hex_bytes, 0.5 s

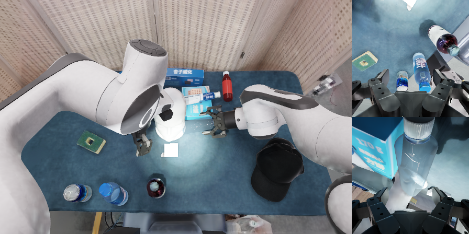R 131 784 312, -82 57 9, 19 42 -89, 73. L -126 565 161, -24 93 -28, 56 -10 -82, 75. Camera 865, 1 92 40, 100 -1 0

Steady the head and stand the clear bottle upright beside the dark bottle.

87783298F86B817793251C455D557792ABD8BF61F0
